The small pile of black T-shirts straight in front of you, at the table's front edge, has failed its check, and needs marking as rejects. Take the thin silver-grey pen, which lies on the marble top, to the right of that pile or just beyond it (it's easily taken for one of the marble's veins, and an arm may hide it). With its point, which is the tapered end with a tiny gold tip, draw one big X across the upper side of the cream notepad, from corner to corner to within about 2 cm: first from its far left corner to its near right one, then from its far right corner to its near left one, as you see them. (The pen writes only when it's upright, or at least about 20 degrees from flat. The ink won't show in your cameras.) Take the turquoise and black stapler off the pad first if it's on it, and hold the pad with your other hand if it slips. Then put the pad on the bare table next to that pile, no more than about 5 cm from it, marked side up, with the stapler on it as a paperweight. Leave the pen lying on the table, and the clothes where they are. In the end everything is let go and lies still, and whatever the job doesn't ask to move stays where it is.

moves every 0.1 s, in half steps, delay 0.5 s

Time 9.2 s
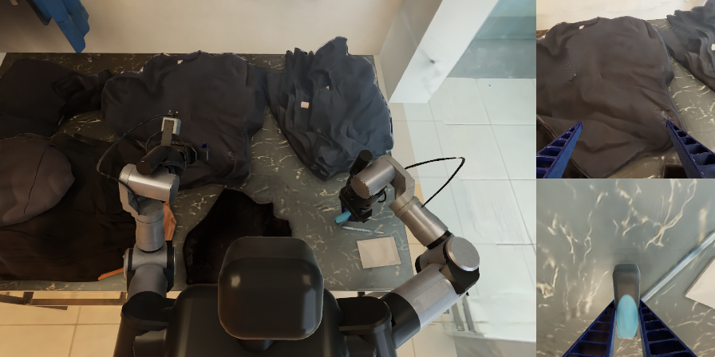C565 R567768337500600500554500416026e604696285 L438721381512558580599499486104e421729289

R499508510500512500490
R501510504500506500490
R500512502
R500514502500504498490
R498514502
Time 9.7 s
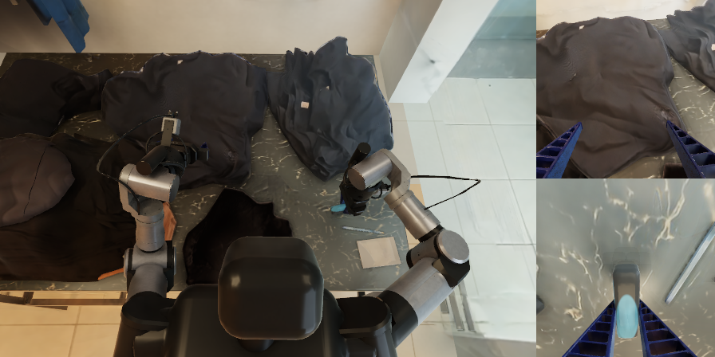C565 R565770344500600500522500403026e600697289 L438721381512558580599499486104e421729289

R498508502
hold
hold
hold
R500500502500502500519
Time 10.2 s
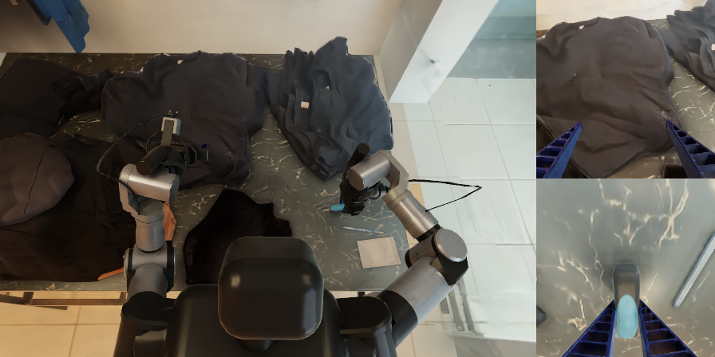C565 R565773345500600500517500401026e599698289 L438721381512558580599499486104e421729289

R500498500500500500519
R500498500500500500513
hold
R502478498501504494500
R503458496502508486500
R505452491505512477500
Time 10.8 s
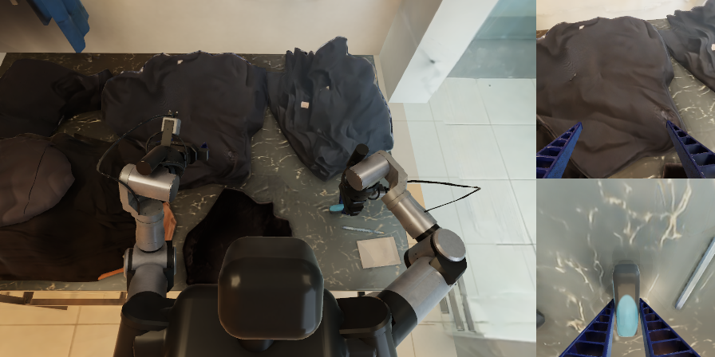C565 R565774345500600500516500401030e599698290 L438721381512558580599499486104e421729289

R509456479504516470500
R511464465502516470500e498462514
R512470461500516470500e496460516
R516480458498514469500
R513488465499510476500
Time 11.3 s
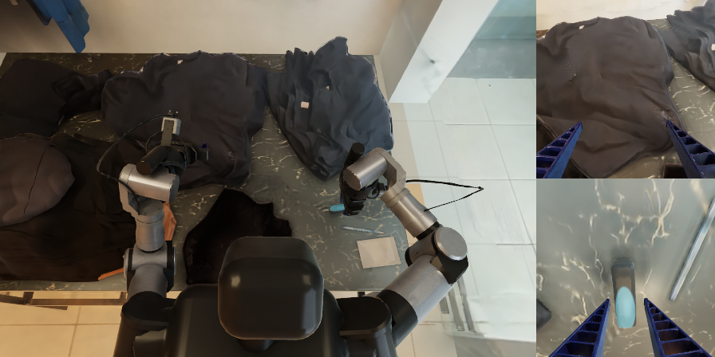C565 R566769345507600500511500401043e598696291 L438721381512558580599499486104e421729289

R510492471499508482500
R504494484499504490500e495470509
R502496488499504492500e494464511
R510494487500506488500
R507498483499506490500
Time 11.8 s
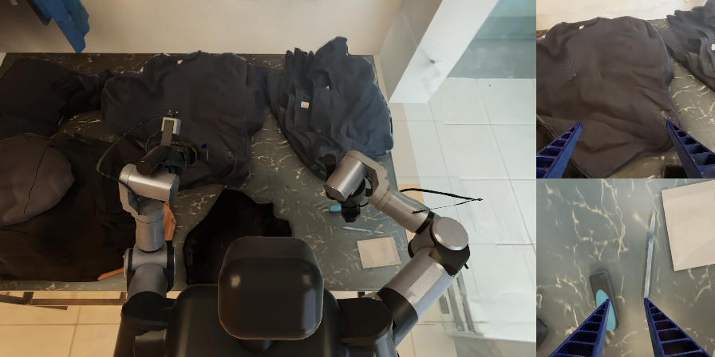C565 R569761336534594498495500400043e597689294 L438721381512558580599499486104e421729289

R504498484499504492500
R506496487499504490500e490472511
R504496486499504490500e488466512
R505494491499504492500
R503498494
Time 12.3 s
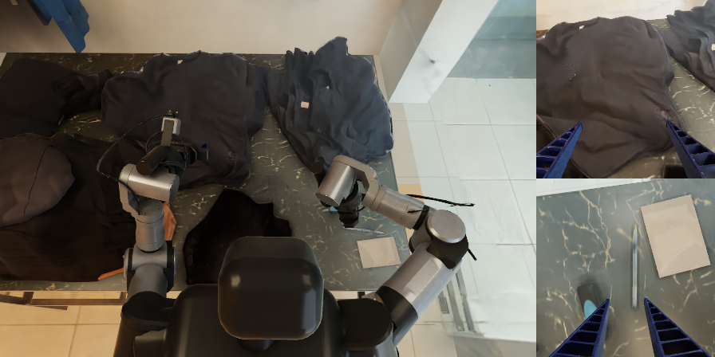C565 R571760331543590495489500401043e595685297 L438721381512558580599499486104e421729289

hold
hold
hold
R500524500500500500482
R500544498500498500482
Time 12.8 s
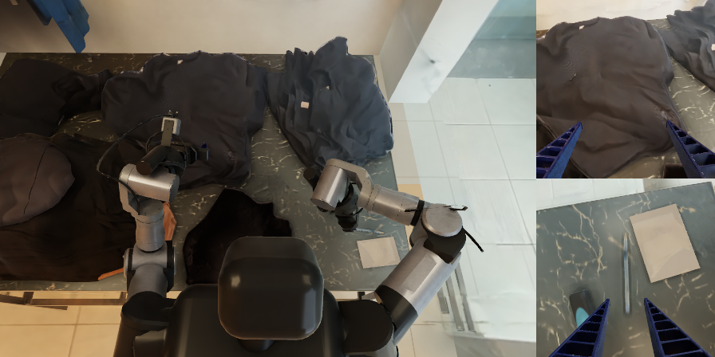C565 R572760328549587493486500401043e593682299 L438721381512558580599499486104e421729289

R501548496500498500490
R500524498e493486505
R500520498e493478509
R503518505
R502522500
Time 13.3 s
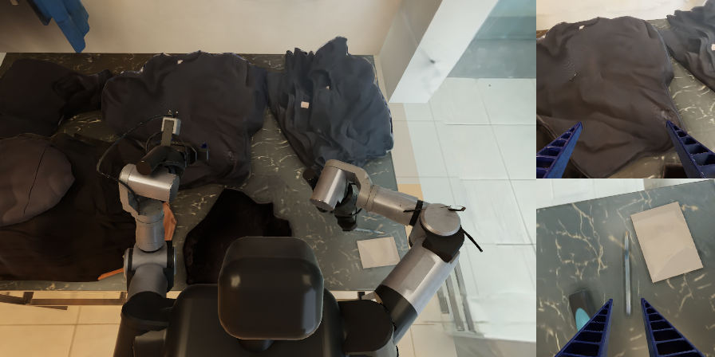C565 R572763328549587493486500401031e593682299 L438721381512558580599499486104e421729289

R500518500
R500514498
R500514500e493488507
R500516500e491486509
R502514502
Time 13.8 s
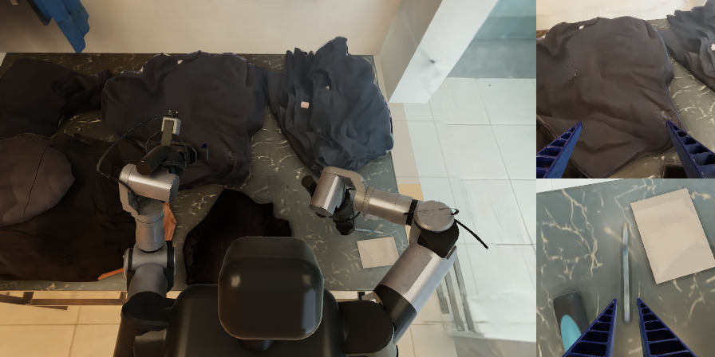C565 R572770328550587493487500401026e591682300 L438721381512558580599499486104e421729289

R500512500
R500506500
hold
hold
hold
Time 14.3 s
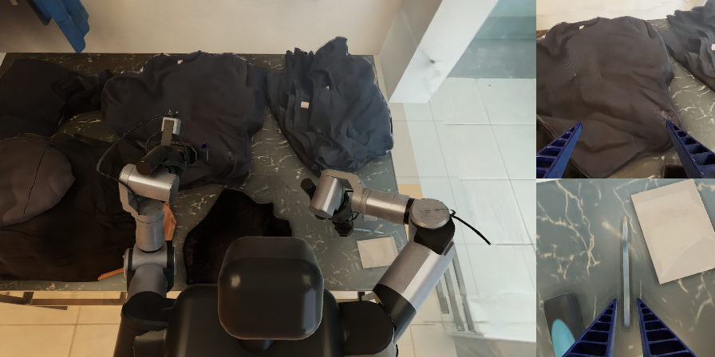C565 R572773328550587493486500401026e590682301 L438721381512558580599499486104e421729289

R500502500500500500474
R500502500500500500474
R500502500500500500487
R500502500500500500495
R500502500500500500495
R500502500500500500495
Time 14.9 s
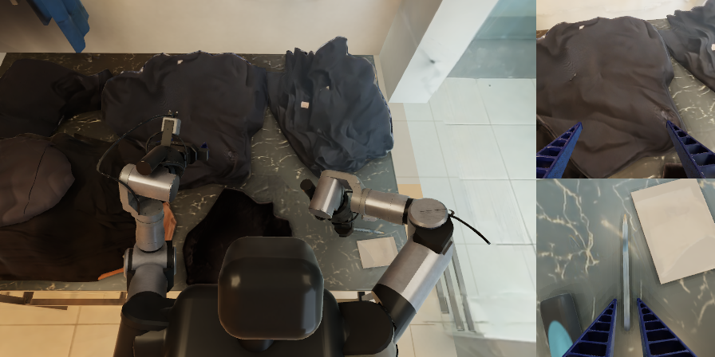C565 R572774328550587493486500401020e590682301 L438721381512558580599499486104e421729289

R498486500499492506495
R498468500500484512495
R498460500502476516495
R496462497501470518495
R497466492499468520495
R497466492499468520495
R498468488497468520495
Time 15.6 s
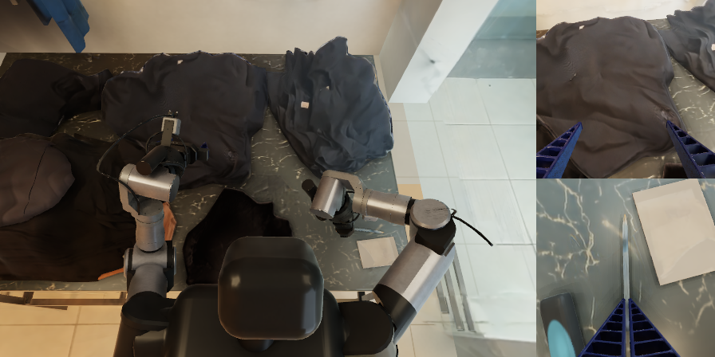C565 R572773328548588495490499400006e592681300 L438721381512558580599499486104e421729289

R497470481497468520495
R499472480495468520495
R499474478493470519495
R499478476493470519495
R500480474493470519495
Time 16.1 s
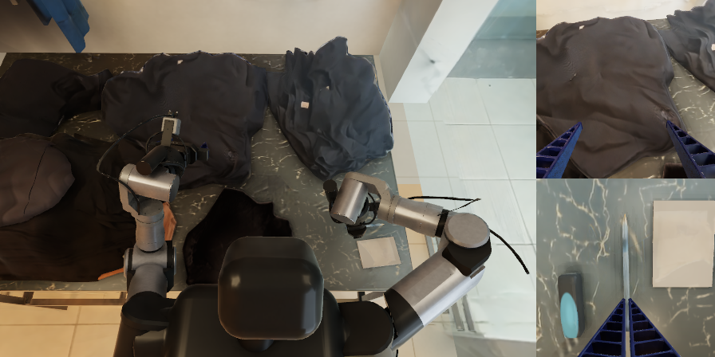C565 R572764326531595505518499402006e602672289 L438721381512558580599499486104e421729289

R500482472492470517495
R500482472490470517495
R500484472488470516495
R502486472488470514495
R502488470488470514495
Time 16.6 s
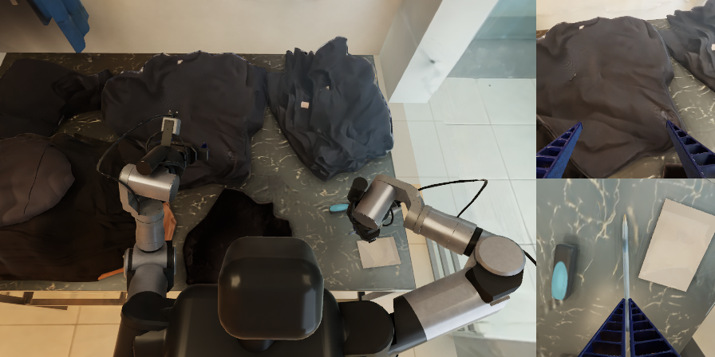C565 R571758320512599506546500411006e610665276 L438721381512558580599499486104e421729289

R505488468486470514495
R504488470484470512495
R502488470484470512495
R500490472484472510495
R501490476487478506495
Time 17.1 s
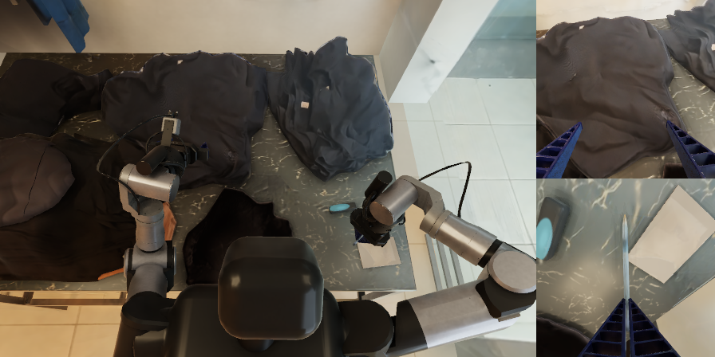C565 R571755312496600496570500429006e612662269 L438721381512558580599499486104e421729289

R501492482489482507495
R499494492495490503495
R499494492496490501495
R500494488493486503495
R500492488491486505495
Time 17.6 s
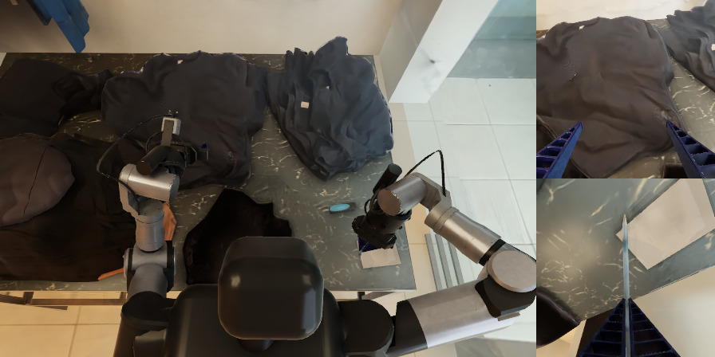C565 R571753304489598481586500448006e612663269 L438721381512558580599499486104e421729289

R500492486491486505495
R500494488493488503495
R499496496496494501495
hold
hold
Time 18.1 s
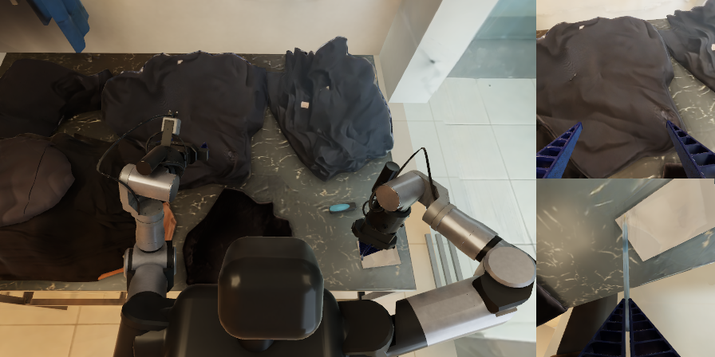C565 R571752301488596473591500459006e612664271 L438721381512558580599499486104e421729289

hold
hold
hold
hold
hold
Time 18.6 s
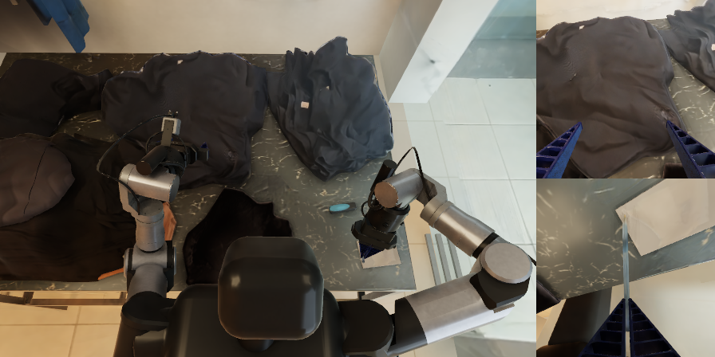C565 R571751299489594467594500466006e611665273 L438721381512558580599499486104e421729289

hold
R498506500
R496512497
R499516496
R499516494
R497514492
R496514487
R502510486
R510506489
R518506486
R522506485
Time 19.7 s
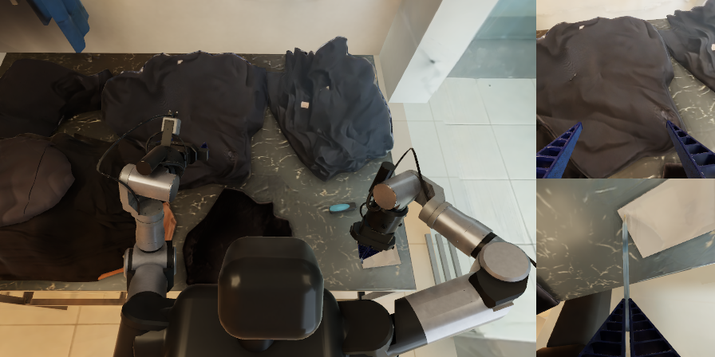C565 R570753298488594468594500467006e611665274 L438721381512558580599499486104e421729289

R529506482
R533504480
R533504479
R533506479
R534506477
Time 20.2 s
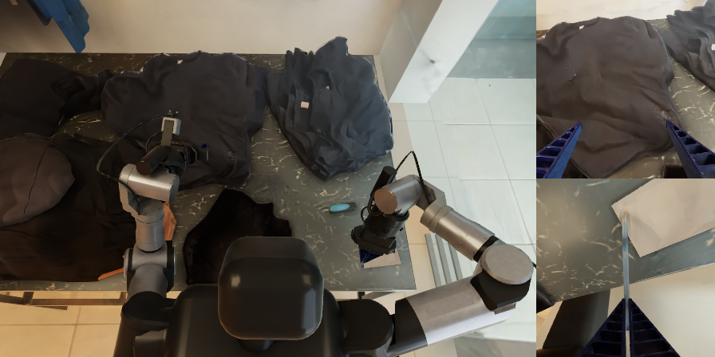C565 R572755296488594468594500467006e612665272 L438721381512558580599499486104e421729289

R534504477
R533504479
R533506479
R535506479
R535504479
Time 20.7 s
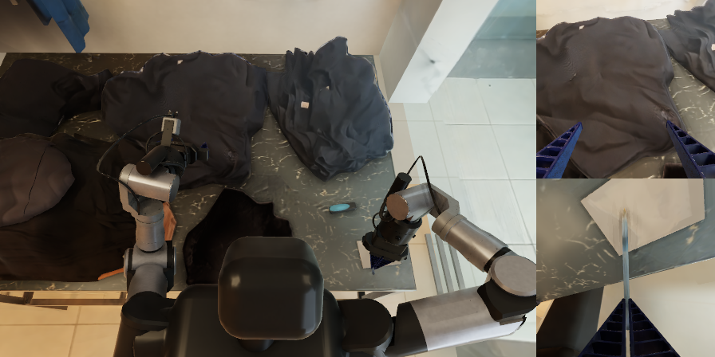C565 R580755291488594468594500467006e614663265 L438721381512558580599499486104e421729289

R535504479
R535504479
R535506479
R533506480
R520504489
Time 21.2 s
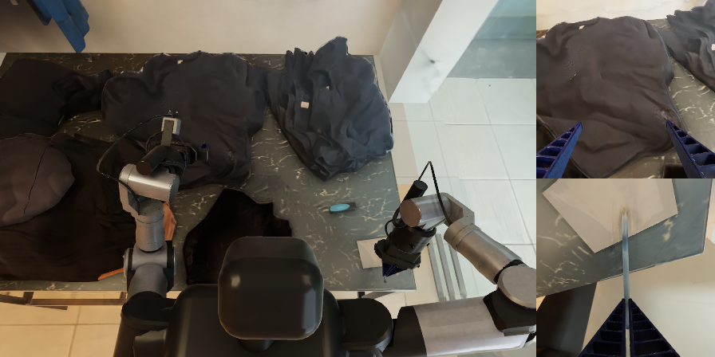C565 R588756286488594467594500467006e614660259 L438721381512558580599499486104e421729289

R516502490
R518502488
R513502492
R507502495
R507504495
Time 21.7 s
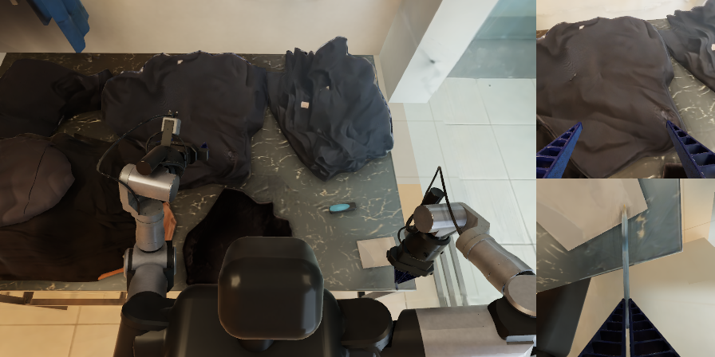C565 R596757282488594467594500467006e615658255 L438721381512558580599499486104e421729289

R507490495
R505474497
R500480500
R498494500
hold
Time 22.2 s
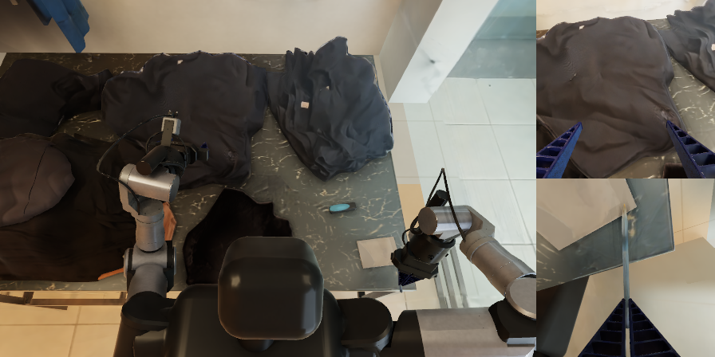C565 R599757280488594467594500467006e615657253 L438721381512558580599499486104e421729289

hold
hold
R496498530
R494494560
R495496550
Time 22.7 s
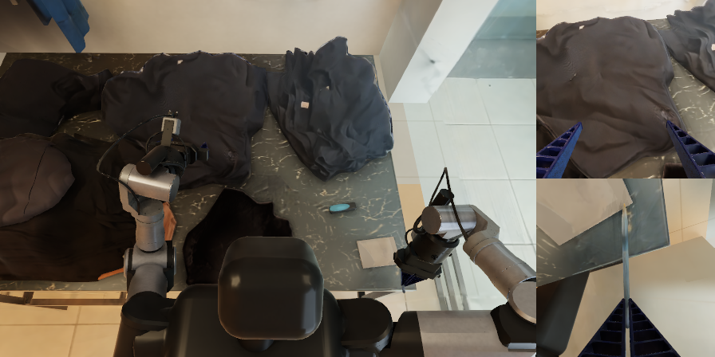C565 R599754280489594467594500467006e614656252 L438721381512558580599499486104e421729289

R495500546
R494504558
R492508559
R496508544
R499512522
R501514508
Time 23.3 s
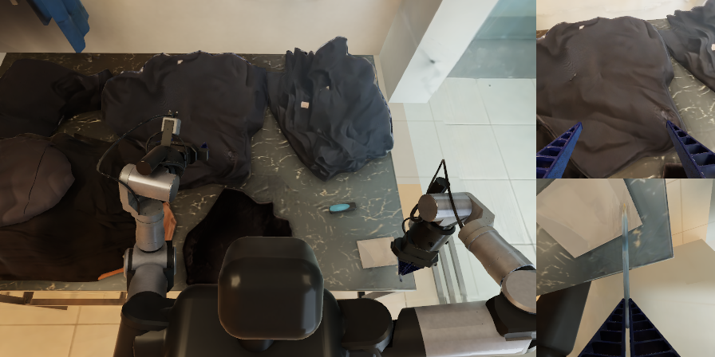C565 R598753288489594467594500467006e614659258 L438721381512558580599499486104e421729289

R502516500
R502516498
R501514496
R501510494
R497508492
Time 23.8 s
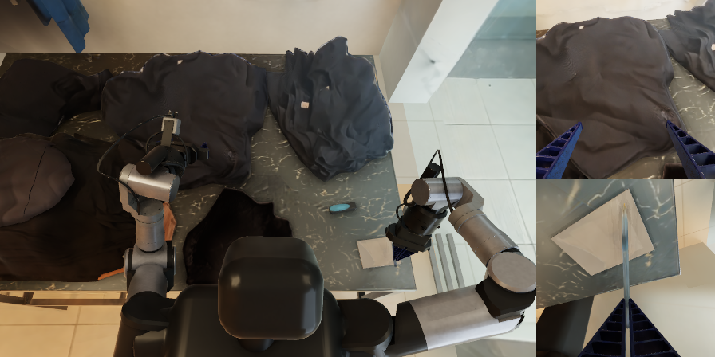C565 R597755298488594467594500467006e613664267 L438721381512558580599499486104e421729289

R493506489
R486504484
R483504479
R477504475
R474504472
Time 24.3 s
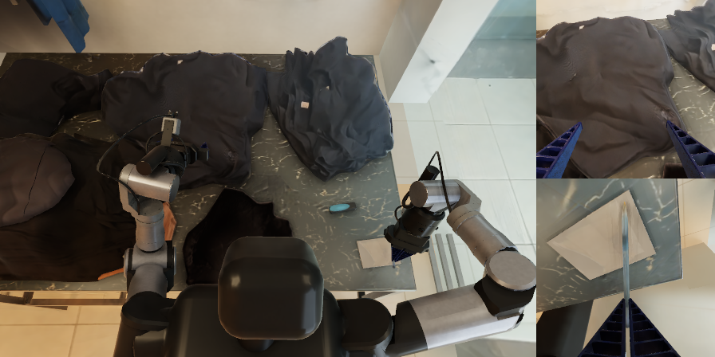C565 R596758298488594468594500466006e613665267 L438721381512558580599499486104e421729289

R472504470
R474504470
R474504470
R472506472
R472506470
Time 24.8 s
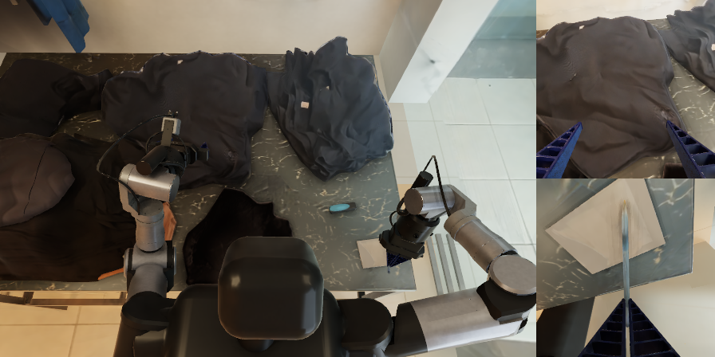C565 R592759293488594468594500466006e614664265 L438721381512558580599499486104e421729289

R472504470
R472504470
R472504472
R472504470
R472504470
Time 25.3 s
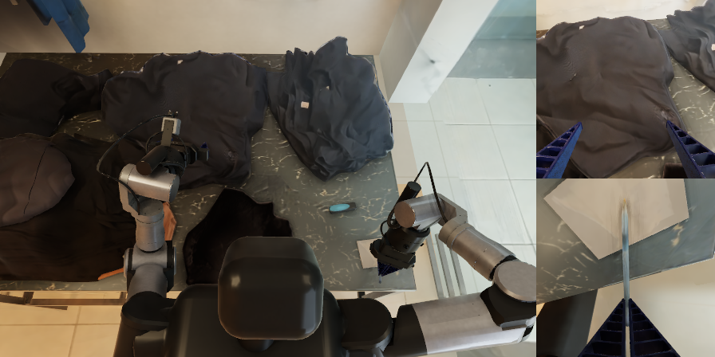C565 R585760287488594468594500466006e614662262 L438721381512558580599499486104e421729289

R472504472
R473502474
R484502482
R490502486
R488504486
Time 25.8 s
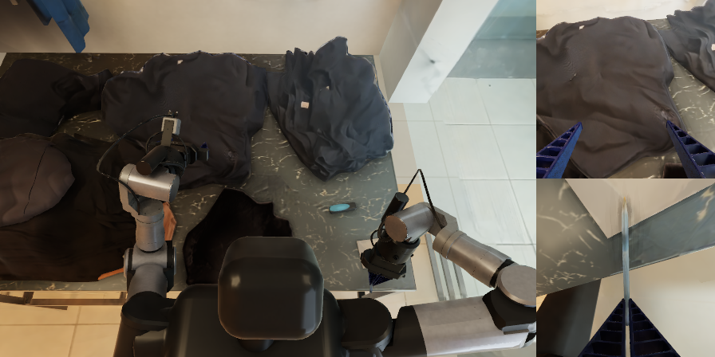C565 R577761280489594468594500466006e615661260 L438721381512558580599499486104e421729289

R490502488
R495502491
R495502493
R497488493
R499474496
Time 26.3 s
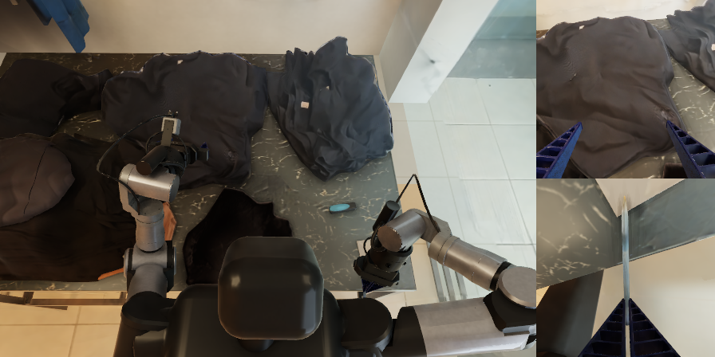C565 R573761276489594468594500466006e615660259 L438721381512558580599499486104e421729289

R500480502
R500494502
hold
hold
R504500529507510497495
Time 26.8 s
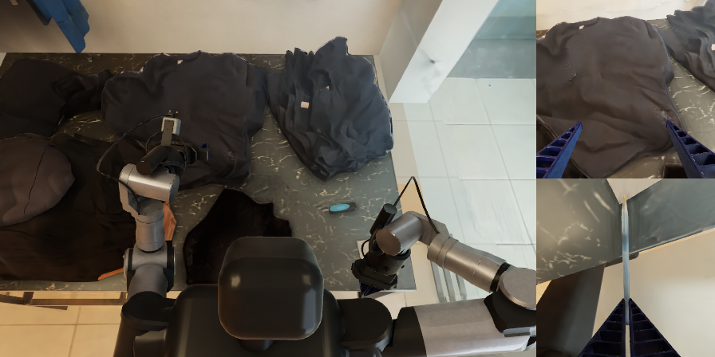C565 R571760273488594467594500466006e615660259 L438721381512558580599499486104e421729289

R510500560513520494495
R509500566513520496495
R509502564513518496495
R510502570513522494495
R510500570513522492495
R508500570513520492495
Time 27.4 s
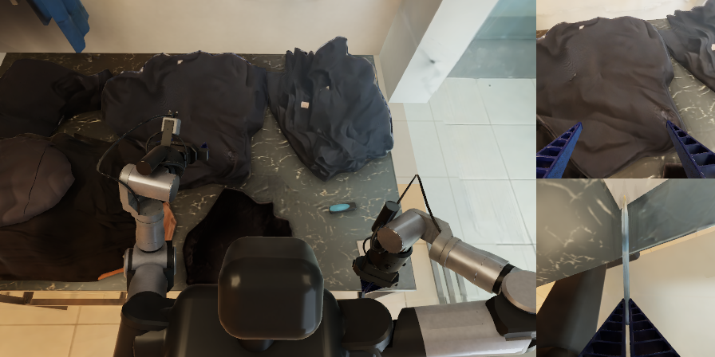C565 R571758277488595470592499462006e615659258 L438721381512558580599499486104e421729289

R510500574513522492495
R510500570511522492495
R510500570511520492495
R510500572511522492495
R510500568511520492495
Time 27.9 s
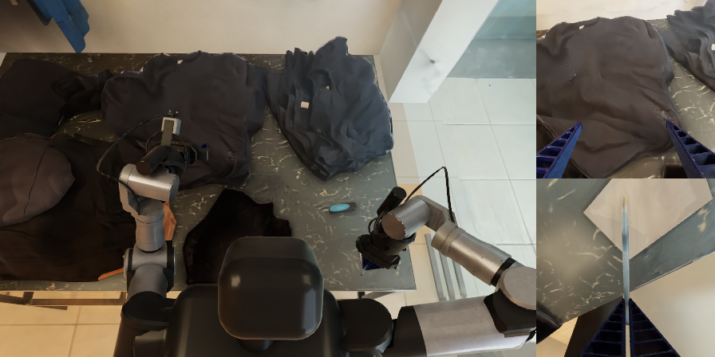C565 R574758294490598483584499445006e614660261 L438721381512558580599499486104e421729289

R511512566512520490495
R510522568510524487495
R508524560507522491495
R507532539507518491495
R505538523507514491495
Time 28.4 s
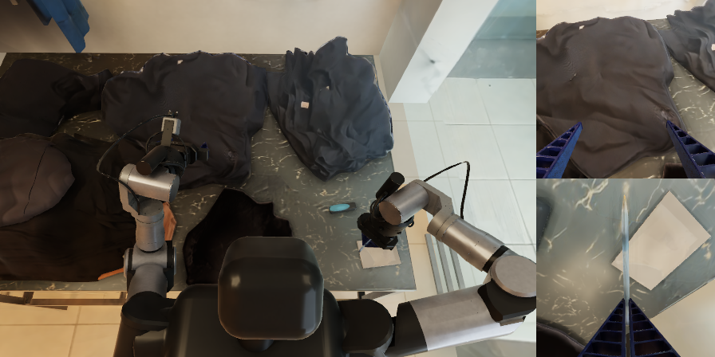C565 R576758311495600495571500430006e613663267 L438721381512558580599499486104e421729289

R501538510503510494495e498530514
R501532508503510496495e499528510
R501526508503510496495
R499514506
R500512500
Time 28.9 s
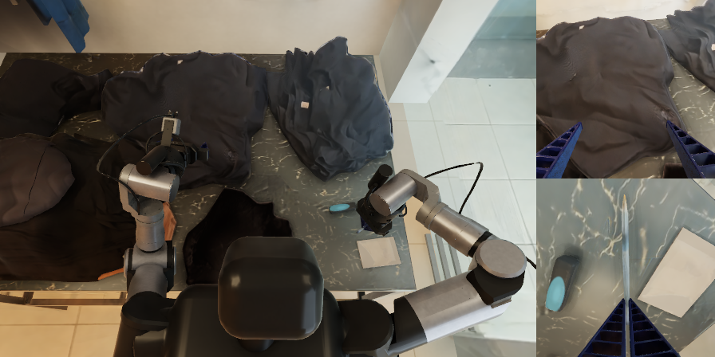C565 R579763325504600503558500418006e611667275 L438721381512558580599499486104e421729289

R502514500
R502518500500502498495
R502518500
R500518498
R500514498
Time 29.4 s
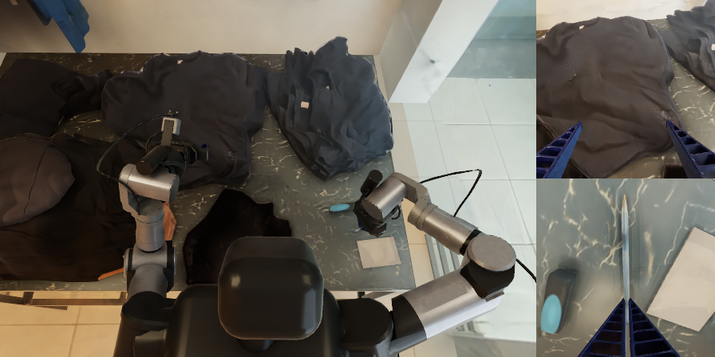C565 R579770327508600505552500414006e610672278 L438721381512558580599499486104e421729289

R500508500
hold
hold
hold
R500502500500502500540
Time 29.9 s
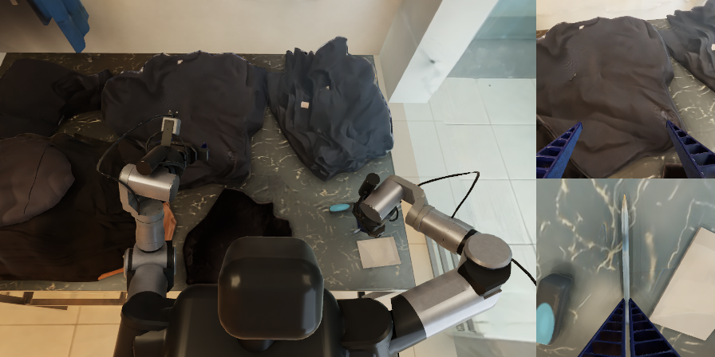C565 R579773327509599505551500414006e610673278 L438721381512558580599499486104e421729289

R500502500500502500540
R502500500500500500540
R502498500500500500540
R503480496500506500540
R505460493500512502539
R516456474499520506523
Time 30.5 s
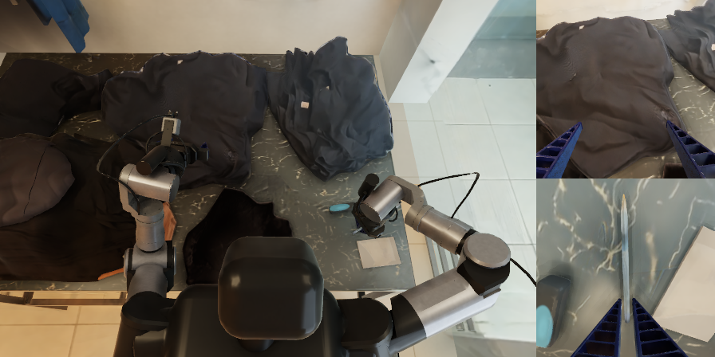C565 R579774327509599505551500414025e610674279 L438721381512558580599499486104e421729289

R529462456497526508509
R523480467497518504500
R521488469499516504500
R522492461499520506500
R528492460497520504500
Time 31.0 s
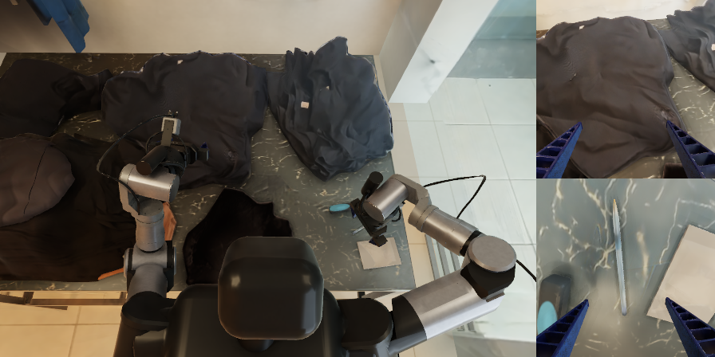C565 R580770326508600504545500411098e611671276 L438721381512558580599499486104e421729289

R512496475498510502500
R509496481500508502500
R509498479499510504500
R513498478500510502500
R510498483500508502500
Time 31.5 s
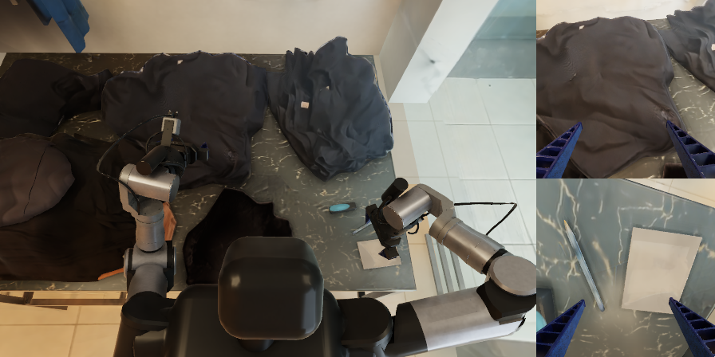C565 R587765316504600501528500404103e614664265 L438721381512558580599499486104e421729289

R508498485500508502500
R508498485500506502500
R506498485498506502500
R506498487498506502500
R505498491
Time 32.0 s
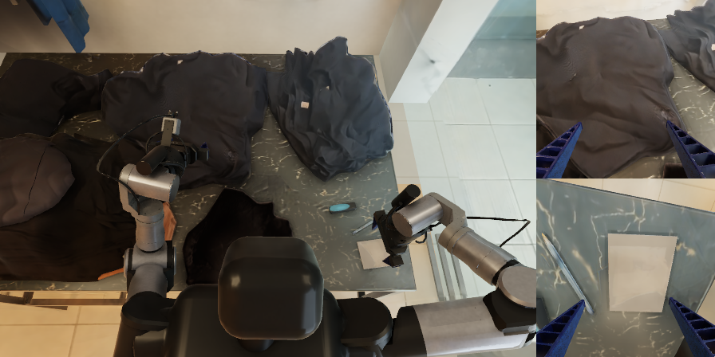C565 R590764311502600501519500402103e615661260 L438721381512558580599499486104e421729289

R505498495
hold
hold
hold
R498518498
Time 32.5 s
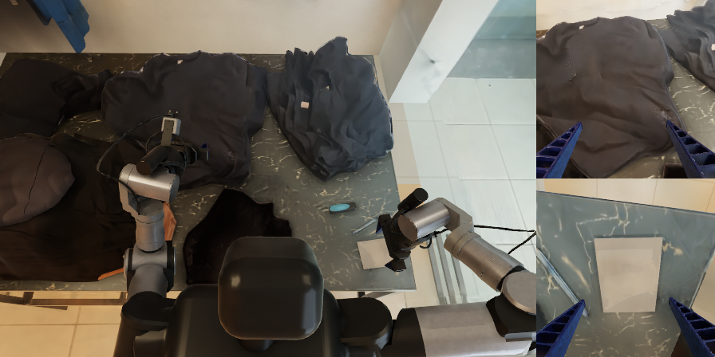C565 R592764308500600500514500401103e615659257 L438721381512558580599499486104e421729289

R500532498
R501534496
R502526498
R500522498
R500518500
R502516500
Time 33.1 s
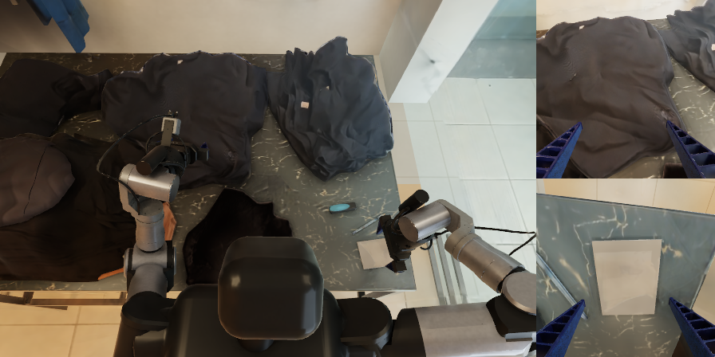C565 R592766308500600500514500401103e615659257 L438721381512558580599499486104e421729289

R502516500
R502516500
R500514500
R500508500
hold
